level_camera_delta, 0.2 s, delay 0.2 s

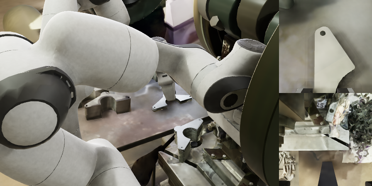R 233 596 614, 1 100 1, 43 1 -90, 78. L 148 877 1233, 31 95 -2, -9 1 -100, 25. Camera 906, 0 58 82, 100 1 0

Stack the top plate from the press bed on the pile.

L500507501499499500515
